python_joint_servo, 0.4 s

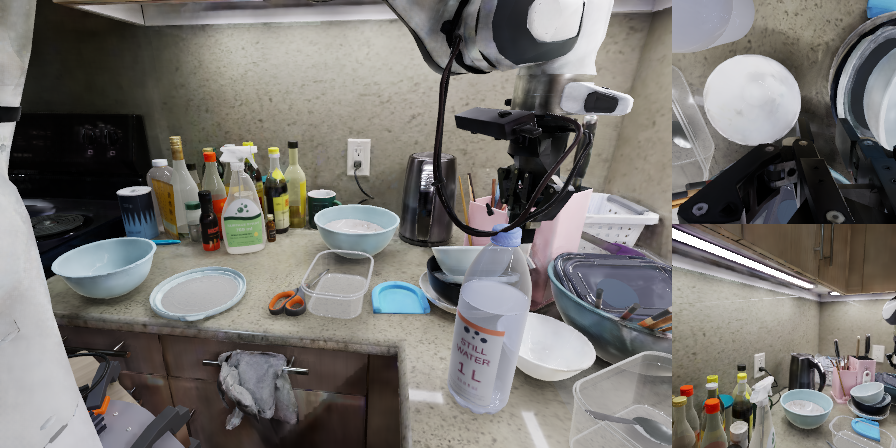R joints -6 18 -25 -106 9 121 14, 547 -299 203, 0 0 -100, 74 67 0, 24. Camera -10 -354 400, 76 54 -36, 58 -81 0
arm.servo_j([-0.106, 0.312, -0.435, -1.847, 0.166, 2.117, 0.247])
arm.gripper.move(0.024)

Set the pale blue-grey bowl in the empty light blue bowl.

arm.servo_j([-0.039, 0.353, -0.424, -1.769, 0.118, 2.050, 0.431])
